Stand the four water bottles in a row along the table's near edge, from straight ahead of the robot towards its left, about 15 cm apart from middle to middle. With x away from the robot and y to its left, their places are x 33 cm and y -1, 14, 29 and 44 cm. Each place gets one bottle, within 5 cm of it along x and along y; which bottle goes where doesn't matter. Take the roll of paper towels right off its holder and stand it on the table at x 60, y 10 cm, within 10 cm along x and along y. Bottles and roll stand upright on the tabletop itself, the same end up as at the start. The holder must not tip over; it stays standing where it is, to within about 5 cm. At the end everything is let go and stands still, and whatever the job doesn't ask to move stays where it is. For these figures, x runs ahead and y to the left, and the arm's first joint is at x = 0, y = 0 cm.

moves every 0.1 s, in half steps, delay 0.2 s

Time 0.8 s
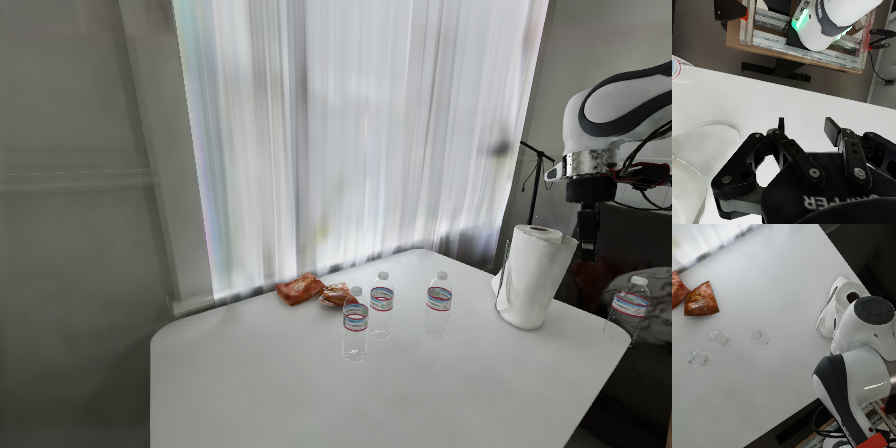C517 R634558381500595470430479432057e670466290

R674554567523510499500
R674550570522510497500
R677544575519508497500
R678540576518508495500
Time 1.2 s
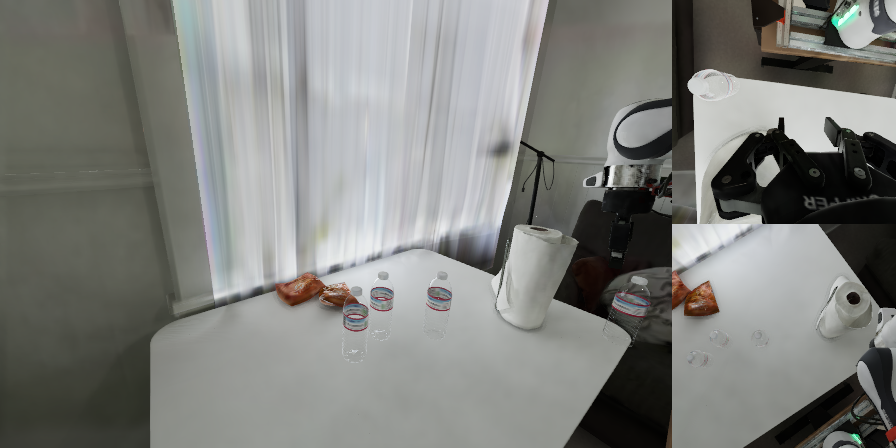C517 R664567392498599483424488436057e671467289

R661530573516508494500
R645522567514508493500
R608514553512506492500
R577508540510504493500
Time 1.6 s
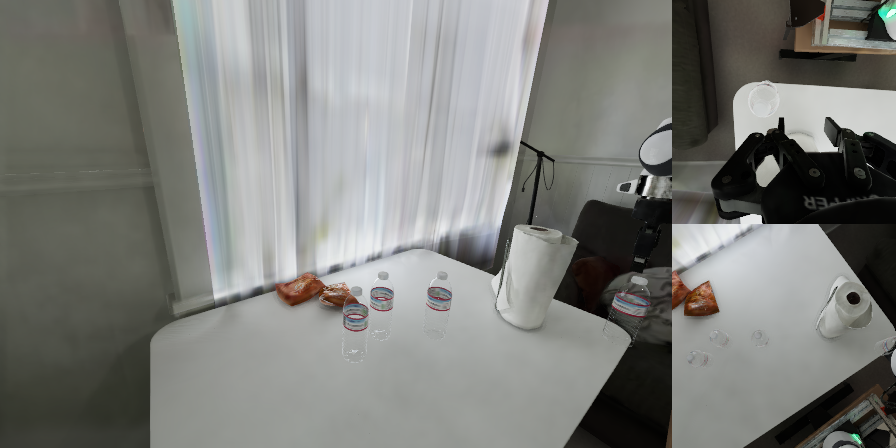C517 R688574402497600494420494440057e671466294

R545502528507502496500
R527498518
R518496512
R514496510
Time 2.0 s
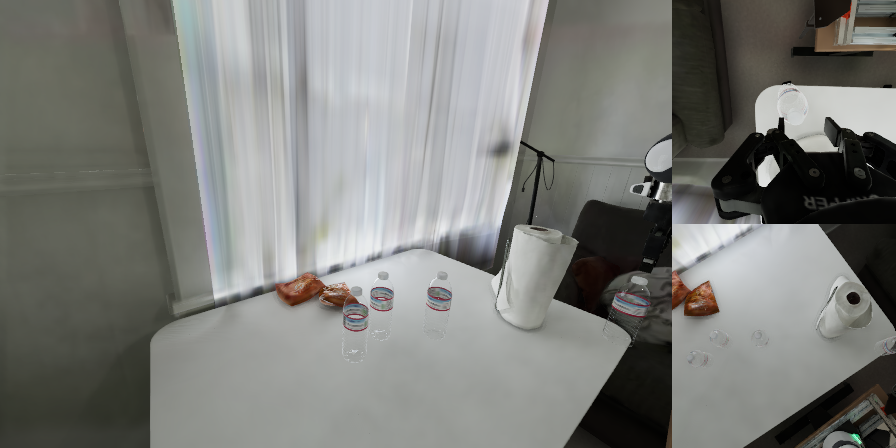C517 R698576406499600499418499442057e670465299

R514496510
R513498508
R509500506
R502500503
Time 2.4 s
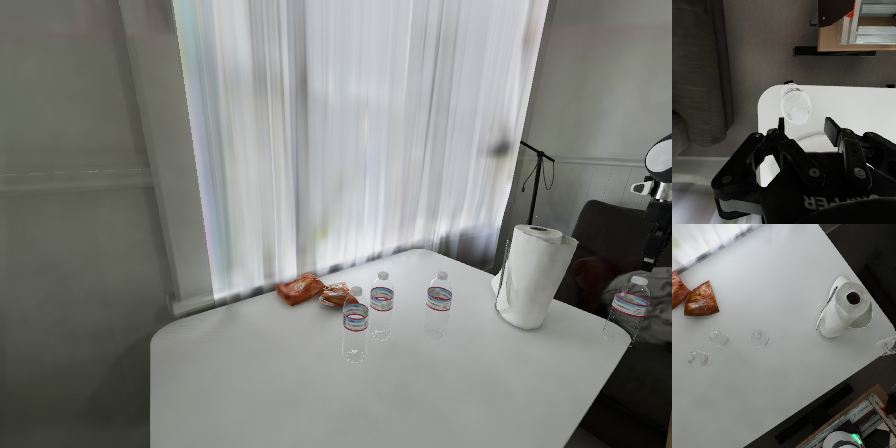C517 R700575407500600500419500442057e670465300

hold
hold
hold
hold
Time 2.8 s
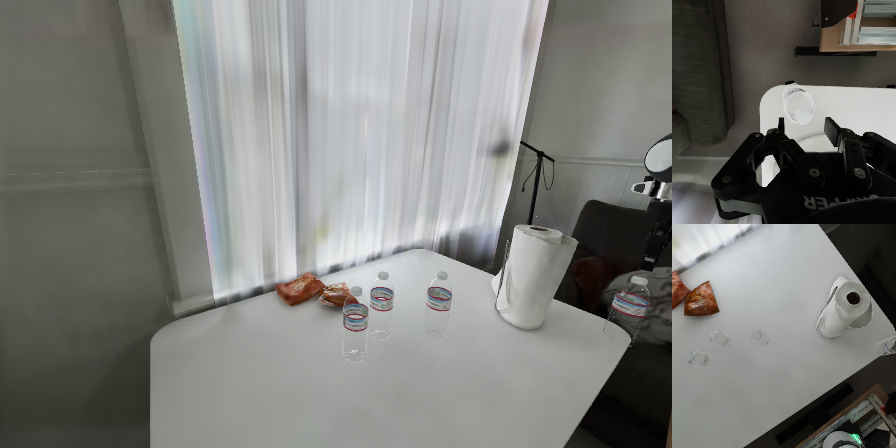C517 R701575408500600500419500442057e669465301

hold
R493512500
R486526500
R486552500
R486576497
R489574495
R492564496
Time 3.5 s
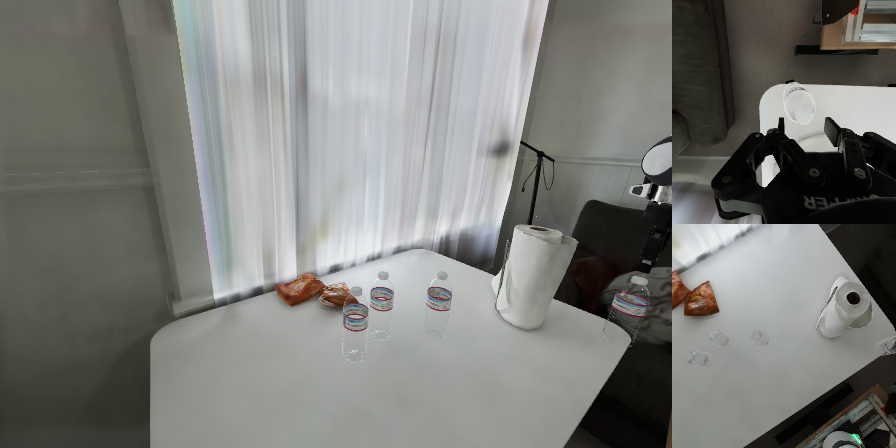C517 R700578409500600500419500442057e669464303

R493540497
R492522498
R489510498
R489506498
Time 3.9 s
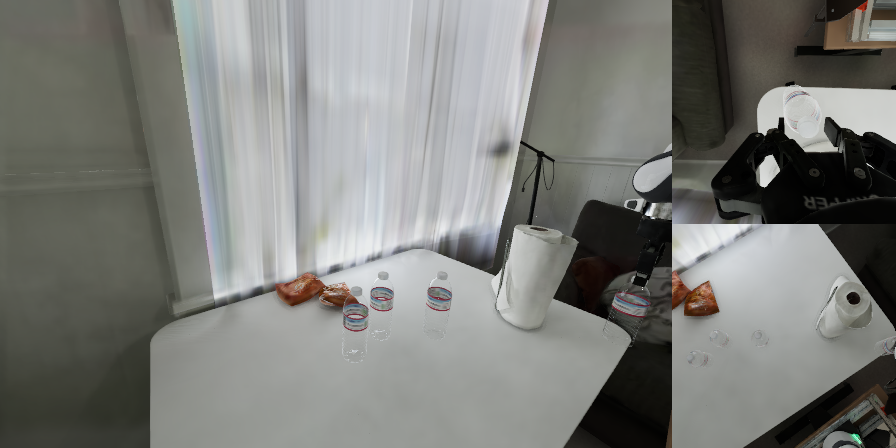C517 R700586408501600499418500442057e668464308

R489504498501500502460
R488504496501500502460
R491502497501500502460
R493500497501500502460
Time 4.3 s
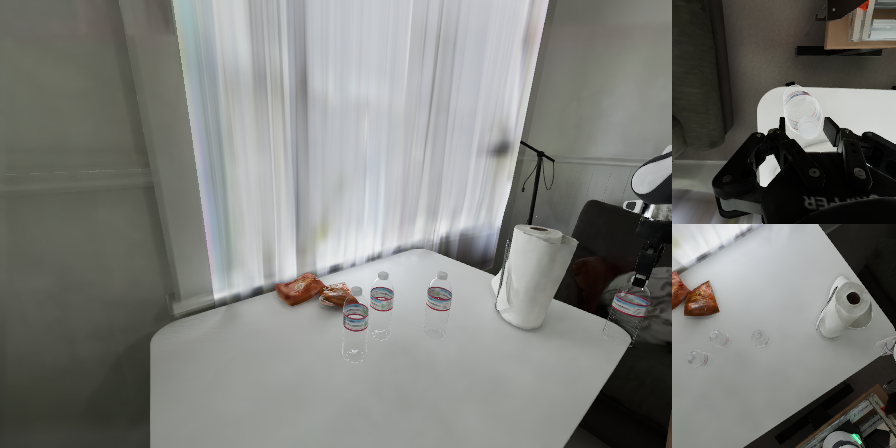C517 R700587408501600499419500442050e667464309

R496498498501500502464
R498498497500500500471
R498498497500500500471
R498498497500500500472
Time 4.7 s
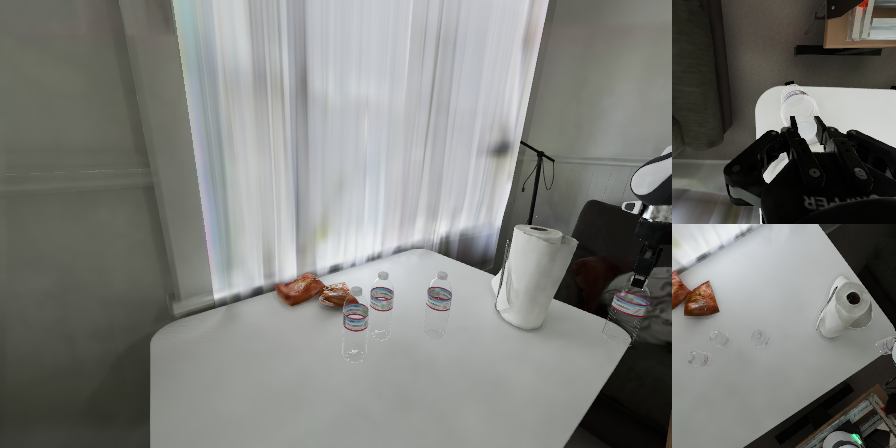C517 R699588408500600500419500442028e668464309

hold
hold
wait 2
R502488499
R502478499
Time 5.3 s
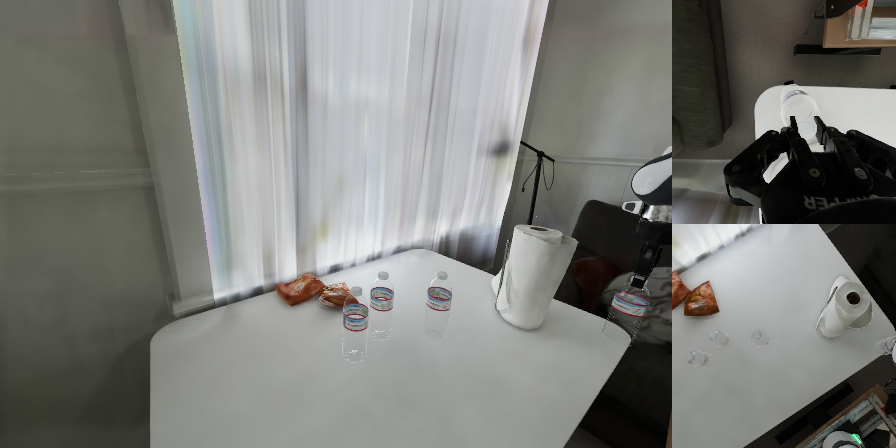C517 R699588408500600500419500442028e668464308

R503456501
R503436501
R504432502
R506434506
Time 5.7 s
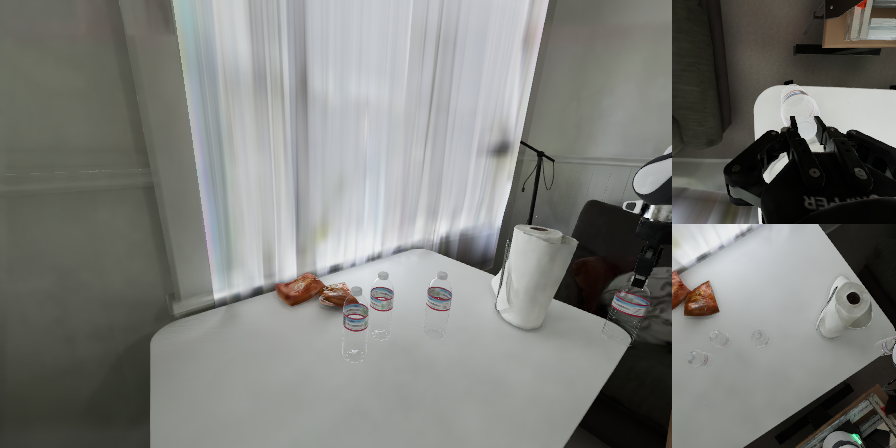C517 R698587408500600500419500441028e668464308

R511446505
R512460504
R514470503497504495490
R515474504497504495490
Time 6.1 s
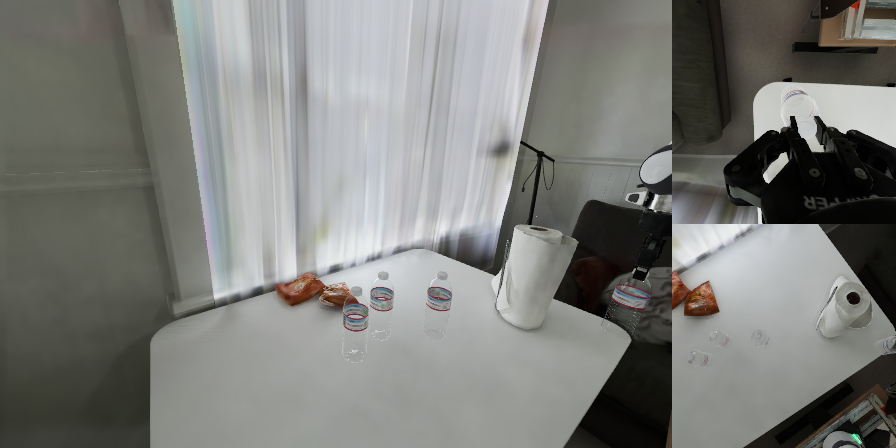C517 R697581407498600501420499441028e670465302

R515474504497502495490
R513478506
R511484505
R507492503
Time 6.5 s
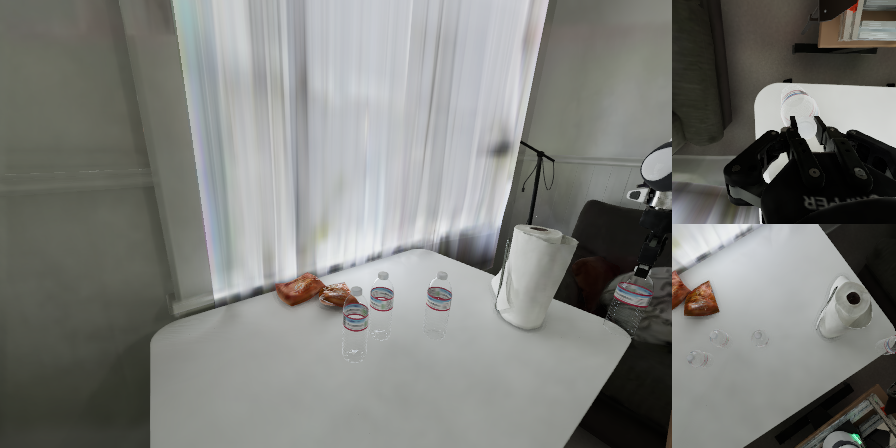C517 R698580407499600501419499441028e670465302

hold
hold
R499506498
R500504500
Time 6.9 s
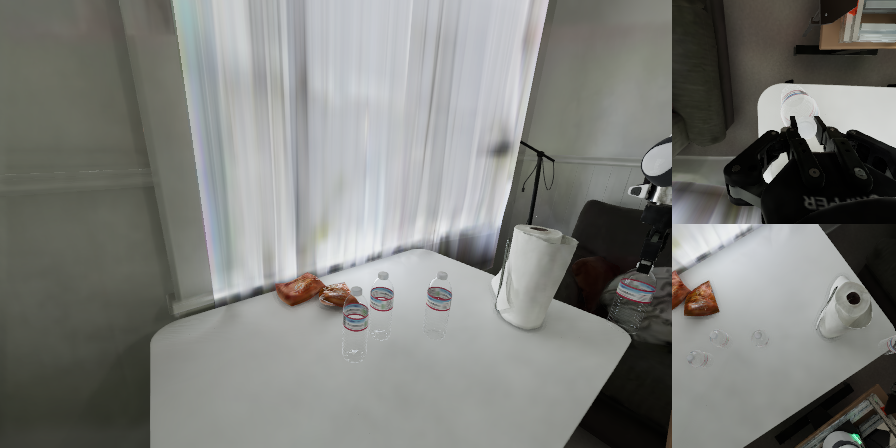C517 R699577408500600500419500442028e669464302

R500504500
R500504500
R500504500
R500504500
R500504500
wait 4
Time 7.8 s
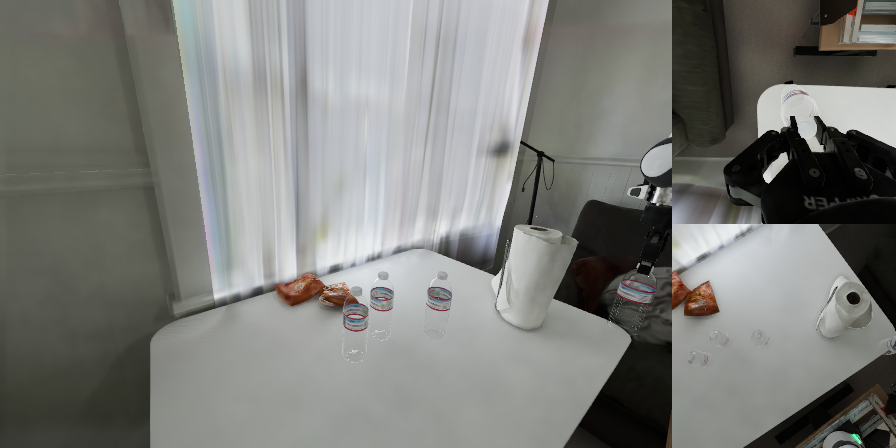C517 R699578408500600499419500442028e669464302

R485500496
R470500491
R431500476
R398500462
R364496447
R345492433
R338490426
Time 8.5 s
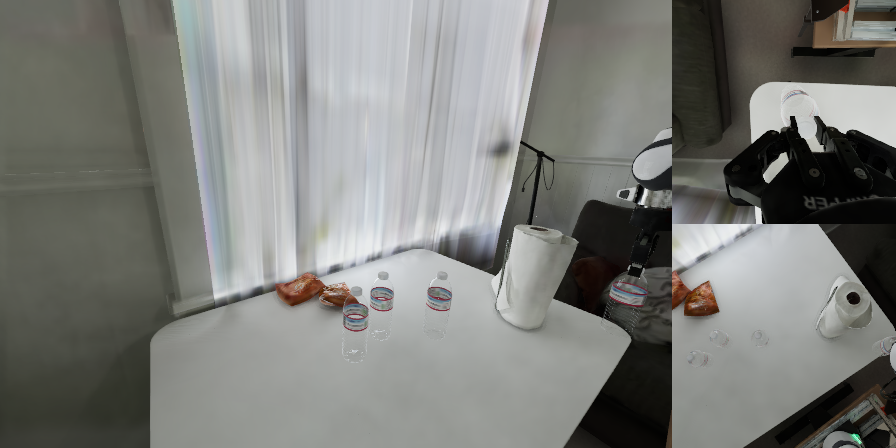C517 R693579407502600498419500441028e669464301

R337488421505502504490
R339490420
R337490421
R332492424502500506490
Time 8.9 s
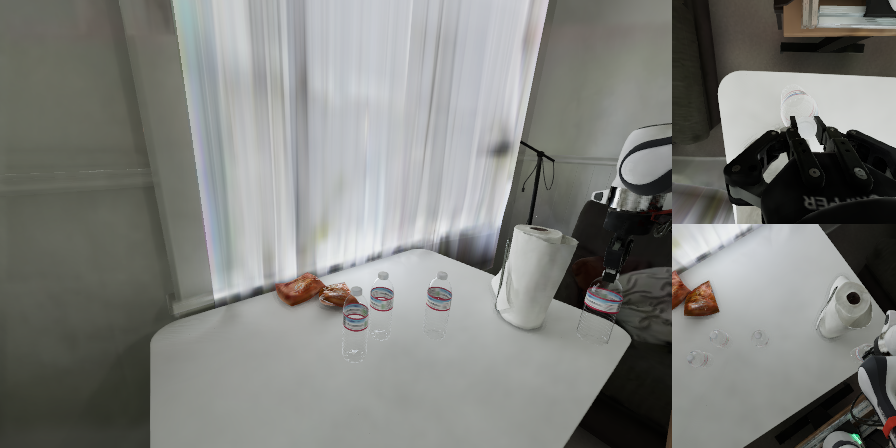C517 R667579398502600498419501441028e669466289

R330492426503500508490
R330494426500502507490
R333494426500502507490
R338494426500502507490
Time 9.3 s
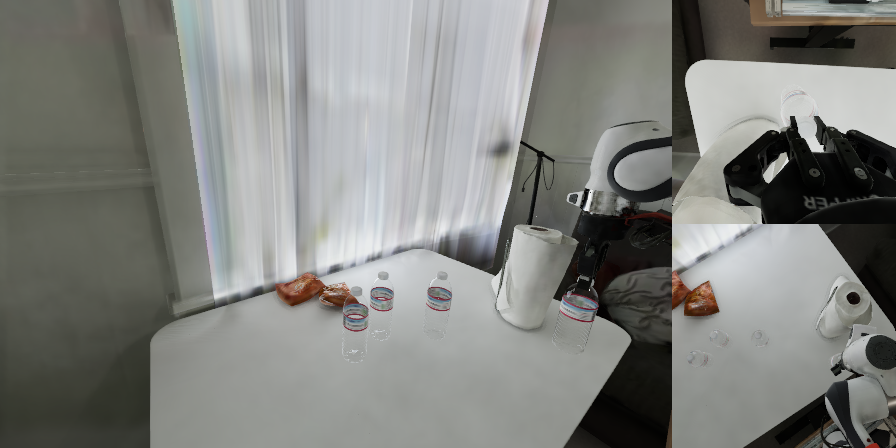C517 R643579389503600500419502441028e670469282

R341494428499502506490
R365496438499502506490
R389496449499502506490
R427516467497502507490
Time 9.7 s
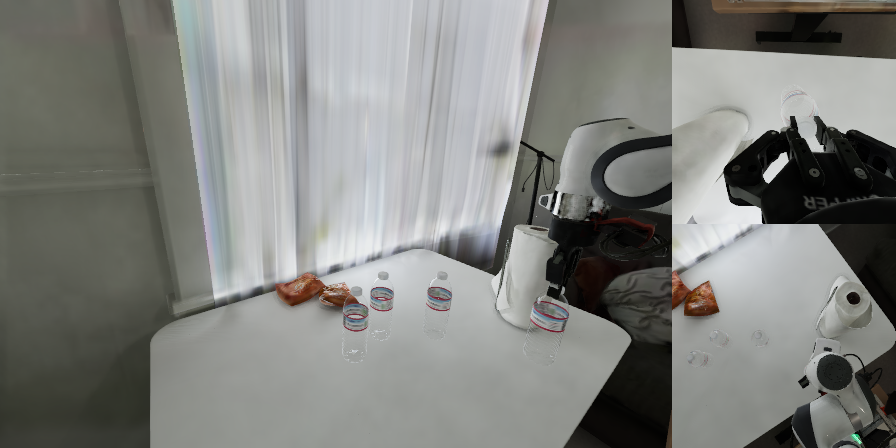C517 R621578381503600500419502441028e671469281

R452534482497502507490
R471548493497504507490
R479556497499504506490
R482548498499502506490
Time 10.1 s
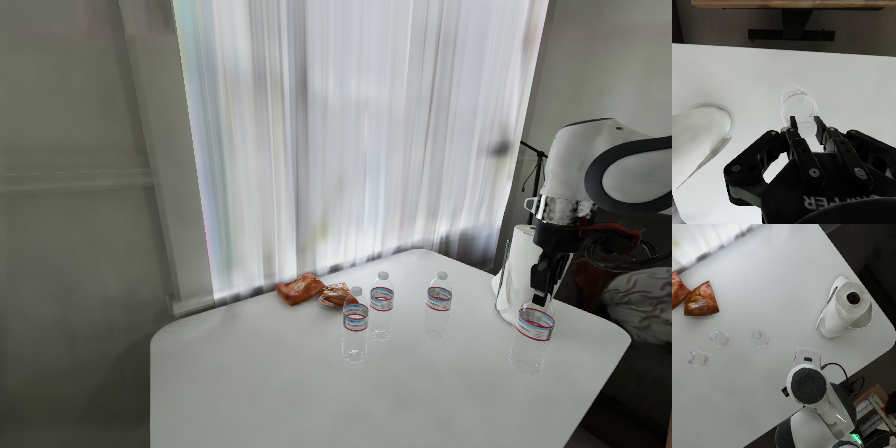C517 R609580375502600501420502441028e671469283

R483538497
R484522498
R484512498499502506490
R484506498499502506490
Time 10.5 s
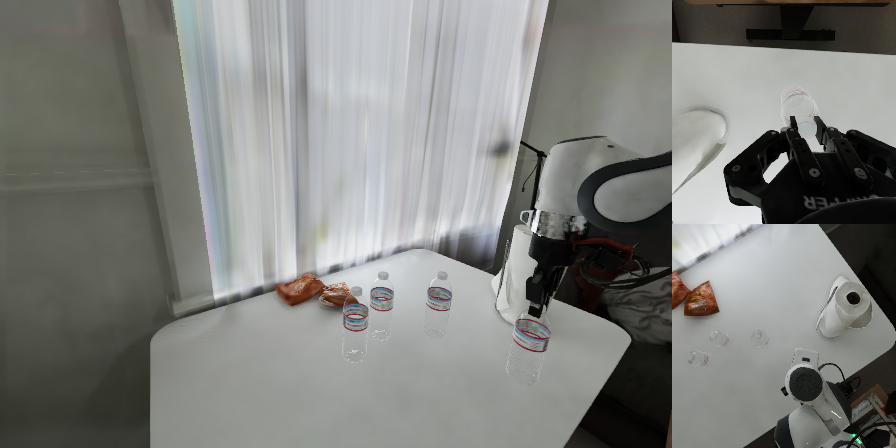C517 R608586375503600500419502441028e669467286

R484504498500502507490
R484504498500502507490
R484502498500502507490
R486504497501502504530
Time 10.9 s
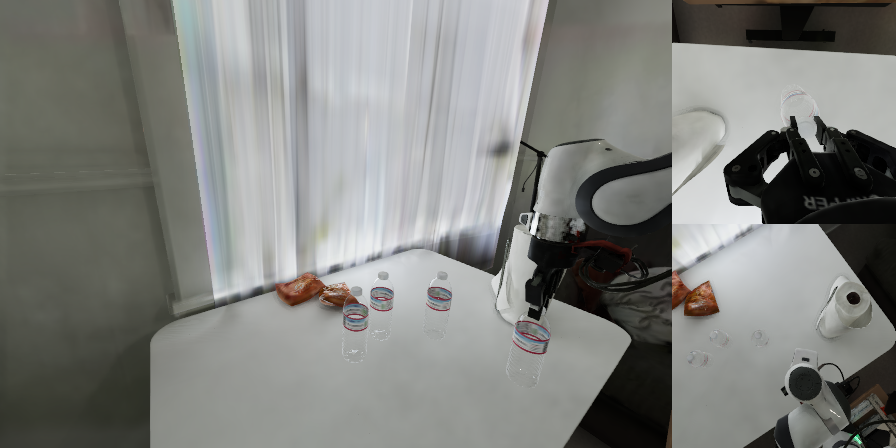C517 R608587374503600500419502441028e668466287

R491504497499502503530
R496504498499500503530
R499504496498500501522
R504504495497500499513
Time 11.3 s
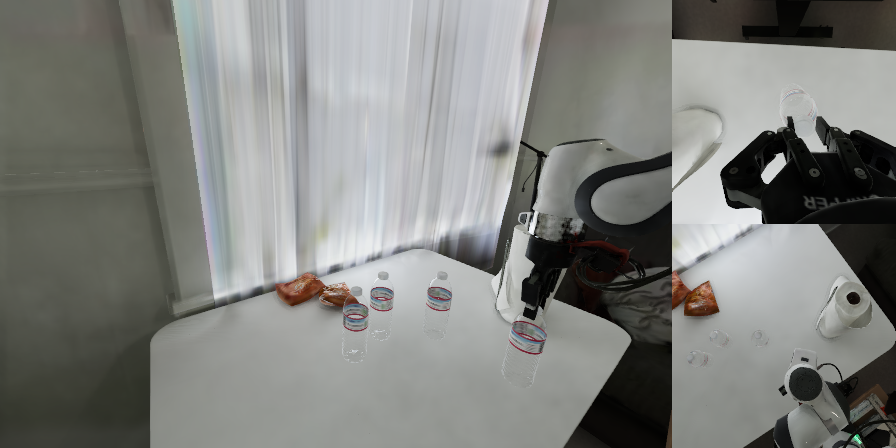C517 R606587375500600500419500441036e668466288

R504504495
R505504497
R505504497
R505504497
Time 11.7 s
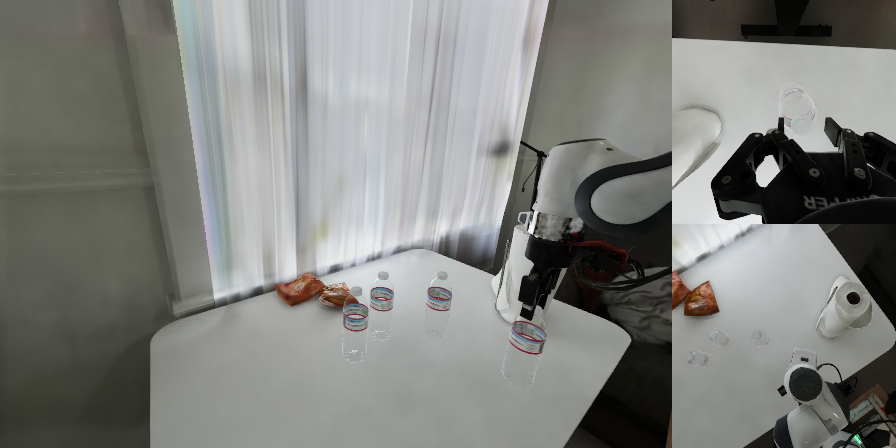C517 R606587375500600500419500442058e668466288

R504504495
R502504496
hold
hold
hold
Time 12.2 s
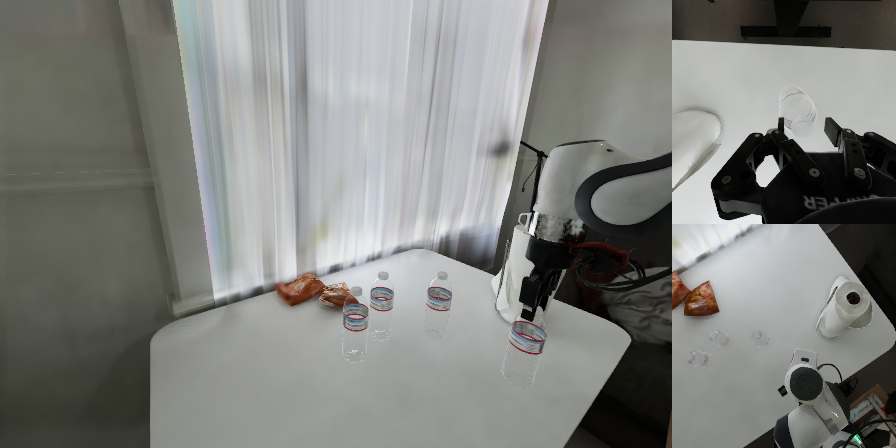C517 R606587374500600500419500442058e668466288

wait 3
R501482502
R501468502
R494438509
R485412517
R461414545
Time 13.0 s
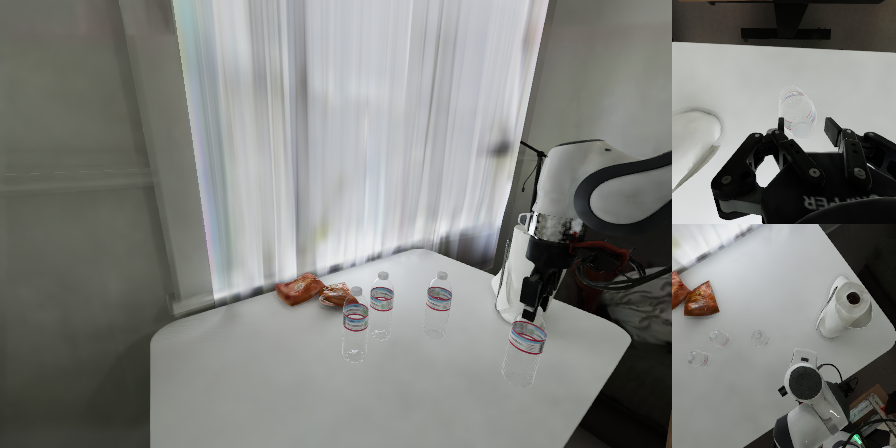C517 R606586374501600499419500442058e668466288

R437428568
R409462599
R386492621
R370516640
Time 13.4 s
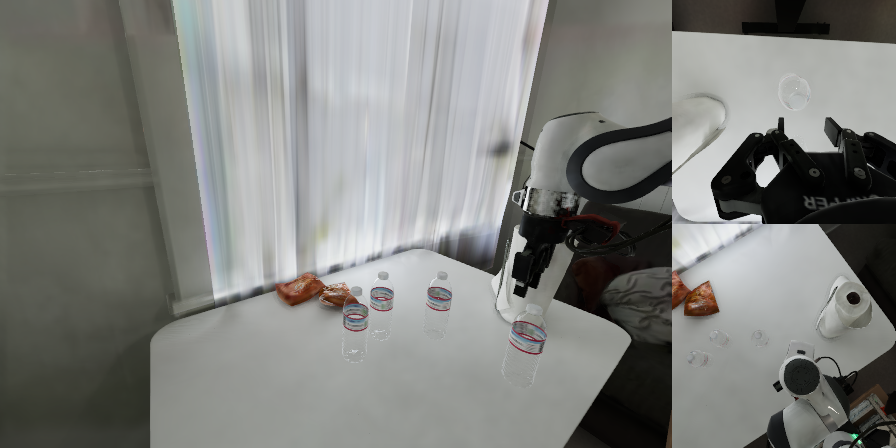C517 R601575380499600501419500441058e667466290

R358530655
R366534645
R377532630
R406524596
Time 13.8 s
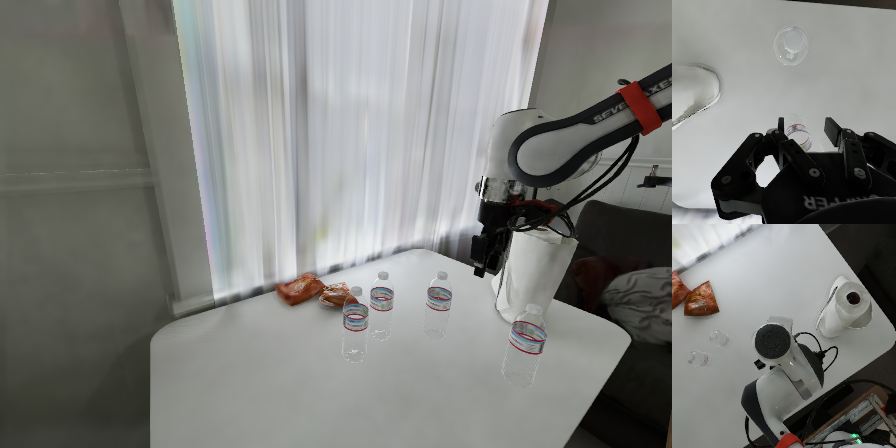C517 R589573395499600500420499441058e656463305

R427514570
R452502544
R468496524
R477492513
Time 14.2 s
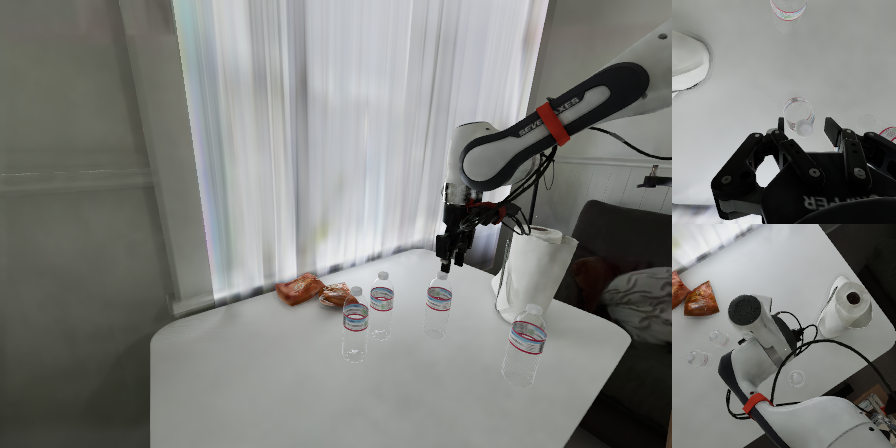C517 R575579410501600498420500440058e642465323

R483490507
R484492506
R486492504
R488496503
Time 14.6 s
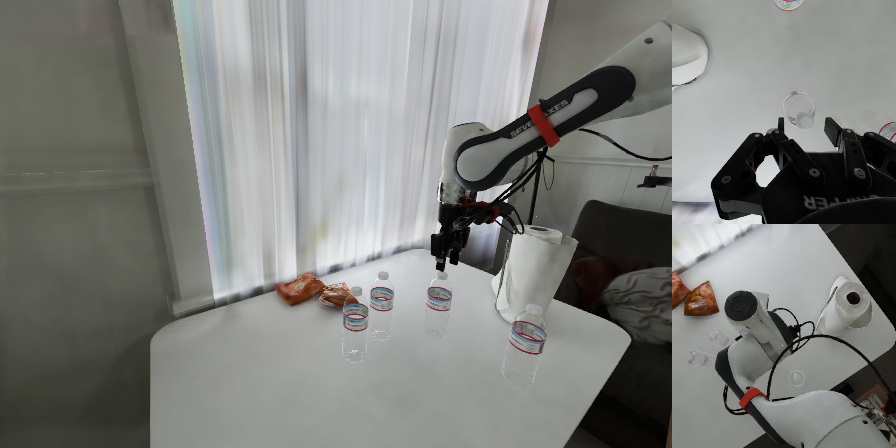C517 R573578412501600499420500440058e640465325

R492498503
hold
R502502503
R505502504
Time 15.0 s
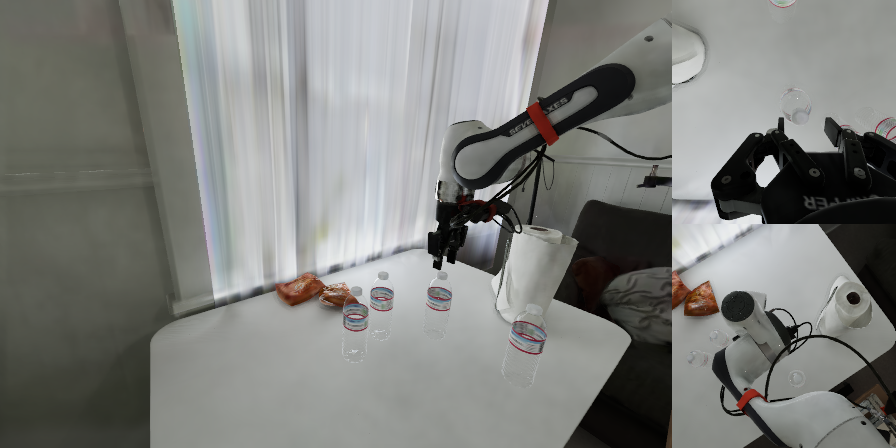C517 R571578412500600499419500441058e640465325

R504500502
hold
hold
hold
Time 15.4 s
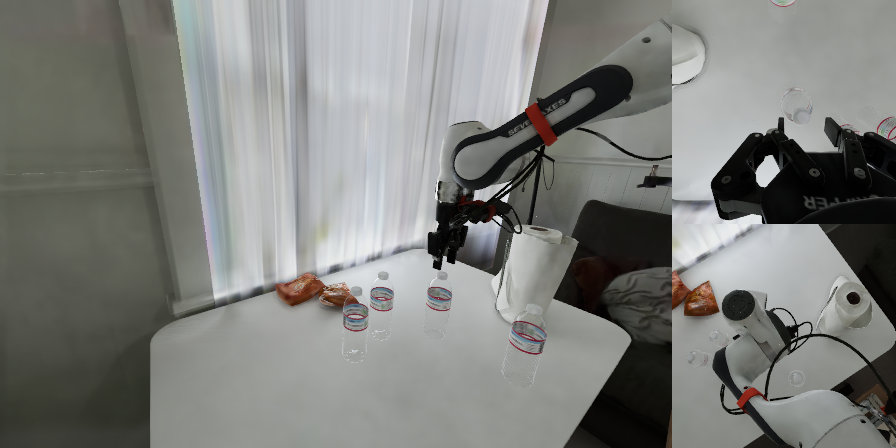C517 R571578413500600499419500442058e639466325

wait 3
R500510500
R500520500
R500540500
R500558500
R498558501
R498552501
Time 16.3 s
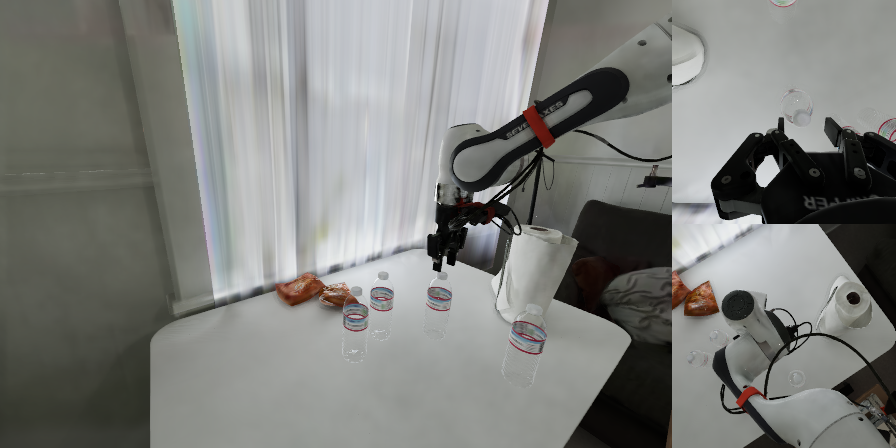C517 R571579412501600498419500442058e639466326

R498534501
R500518500
R500508500505500504460
R500504500505500504460
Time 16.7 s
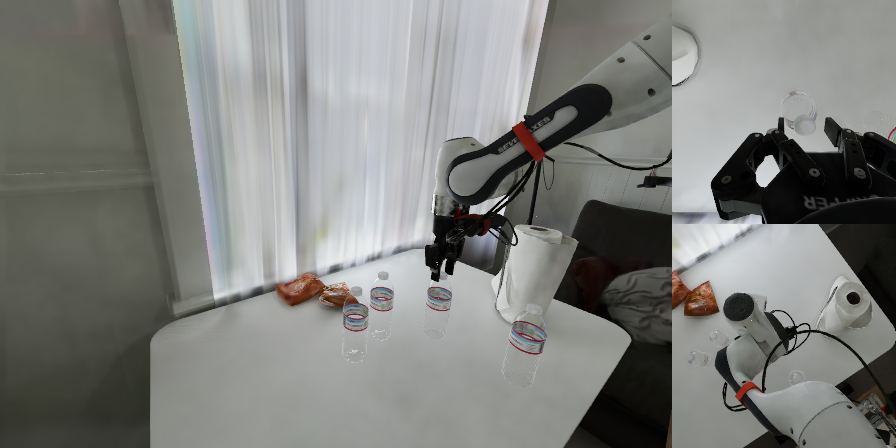C517 R571587413502600497419500442058e636467329

R502504499505500504460
R502504499505500504460
R503504498504500502464
R504502495503500501472
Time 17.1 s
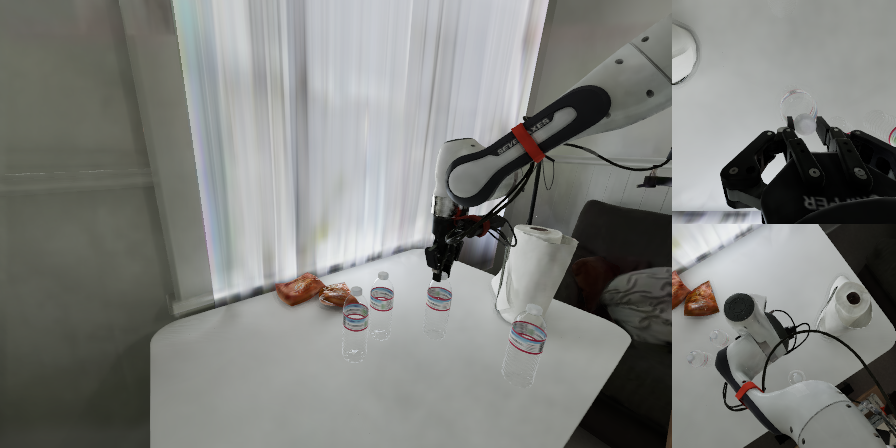C517 R571587413501600498419500442036e636467329

R504502495501500502472
R504502495500500500472
R504502495
R502502496
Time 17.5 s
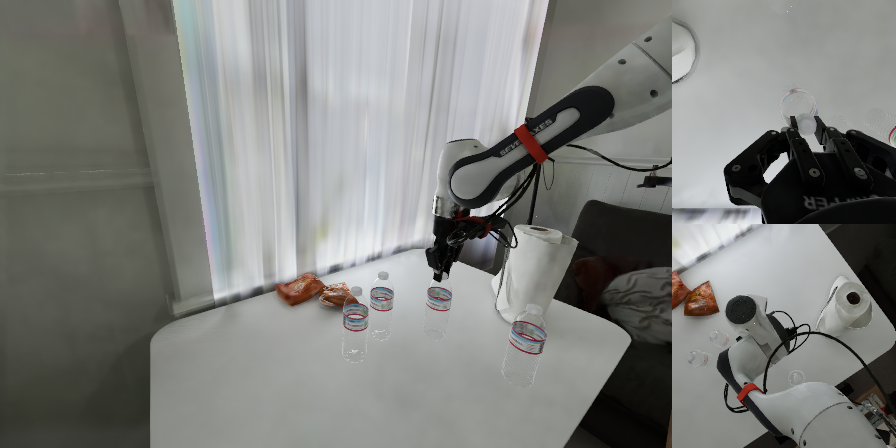C517 R571587413500600500419500442028e637467329

R503502498
hold
R502492499
R502482499
R502462499
R502440499
R502434499
R500428500
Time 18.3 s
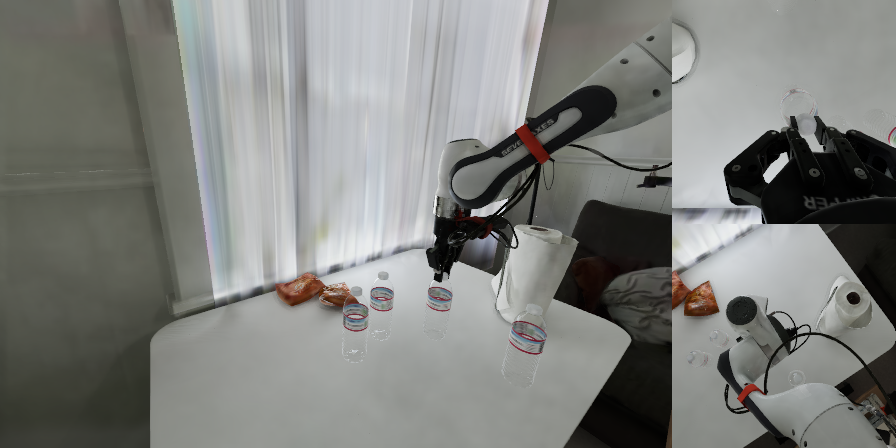C517 R571587413500600500419500442028e637467328

R498436504
R496446505
R494456506
R494460506
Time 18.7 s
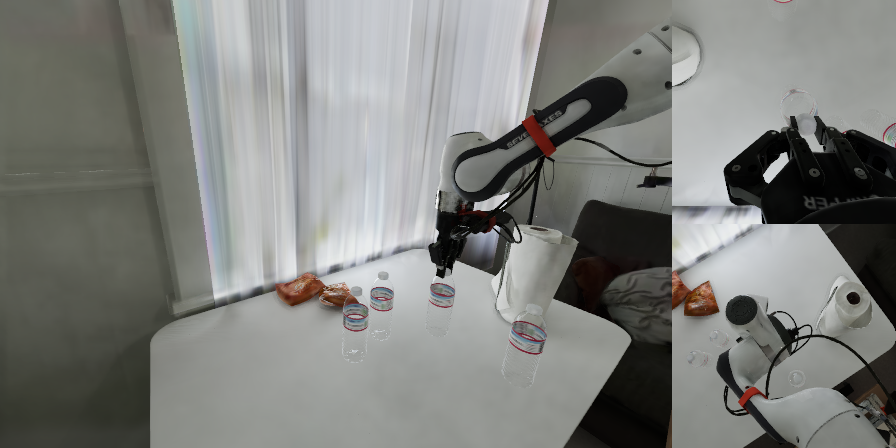C517 R572583412500600499419500442028e639466326

R494462506
R494466506
R494474506
R498486504
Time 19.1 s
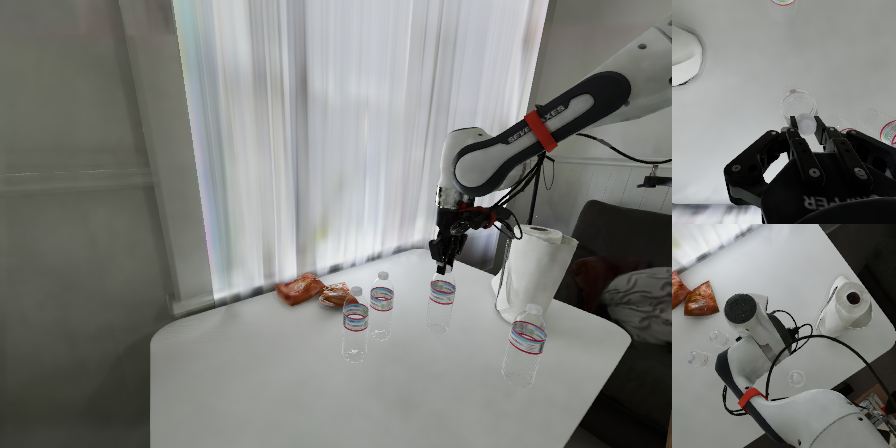C517 R572580412500600499419500442028e639466325

hold
R500506500
R500506500
R498506501
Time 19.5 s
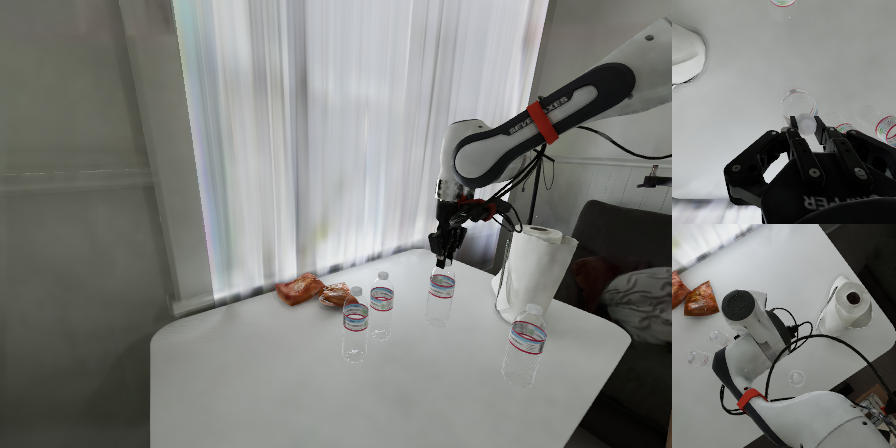C517 R571577413500600499419500442028e640465325

R498506501
R498506501
R498506501
R498506501
R498504501
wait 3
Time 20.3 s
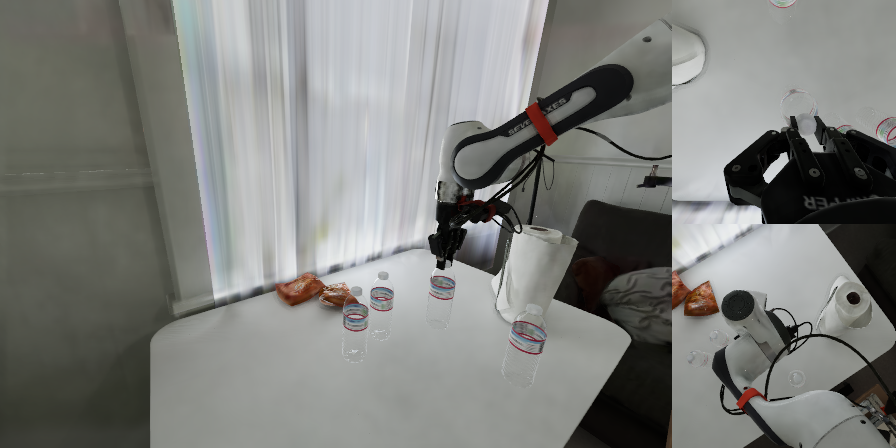C517 R571578412500600499419500442028e640466325

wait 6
R495500489
R489500473
R477500433
R469500396
R462498357
R461496334
